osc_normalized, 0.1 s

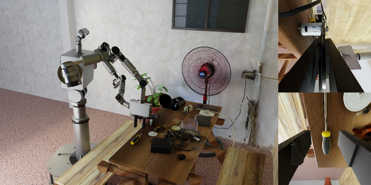R 453 -340 84, -6 -18 -98, 94 -35 1, 50. L 459 -108 65, 67 -74 1, 0 1 100, 6. Camera 617 -1835 875, -10 93 -34, 99 11 0

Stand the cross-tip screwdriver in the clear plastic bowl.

[0.003, 0.015, -0.044, -0.004, 0.000, 0.014, -0.40, 0.000, 0.000, 0.000, 0.000, 0.000, 0.000, 0.99]
